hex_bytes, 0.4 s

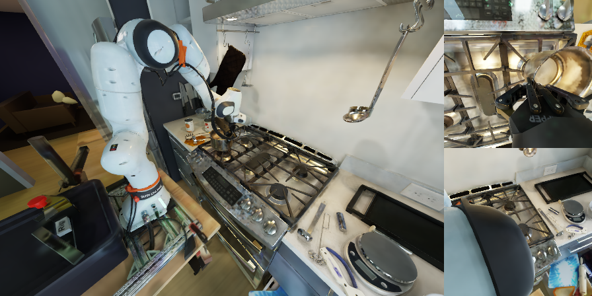R 25 510 799, -10 99 11, -57 -15 81, 7. Camera 639, -2 58 82, 100 3 0

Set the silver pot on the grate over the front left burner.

8017F38447F68017F6FFF
